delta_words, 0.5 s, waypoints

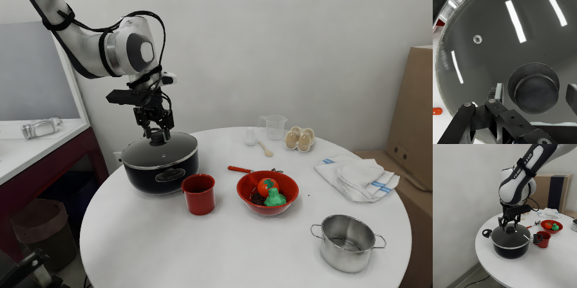R -212 308 695, 0 100 0, -87 0 49, 72. Camera 456, -4 44 90, 100 8 0

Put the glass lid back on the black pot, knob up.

R up 44 tipaway 0 open 11
